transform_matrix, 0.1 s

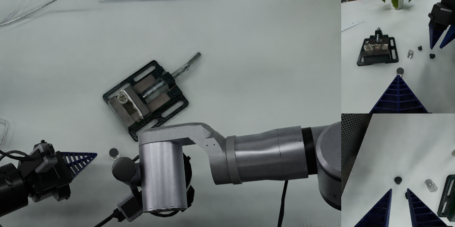R 302 14 56, -1 0 -100, 83 55 0, 32. L 363 174 69, 39 -84 -38, -90 -44 5, 0. Camera 189 20 1012, 26 -1 -96, -5 -100 0
right matrix: -0.555 0.832 -0.006 0.302 0.832 0.555 0.001 0.014 0.005 -0.004 -1.000 0.056; gripper: 0.032
left matrix: 0.204 -0.897 0.392 0.363 -0.321 -0.439 -0.839 0.174 0.925 0.045 -0.378 0.069; gripper: 0.000

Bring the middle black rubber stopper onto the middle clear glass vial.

right matrix: -0.556 0.831 0.000 0.302 0.831 0.556 0.002 0.014 0.002 0.001 -1.000 0.055
left matrix: 0.204 -0.897 0.392 0.363 -0.321 -0.440 -0.839 0.174 0.925 0.045 -0.378 0.069
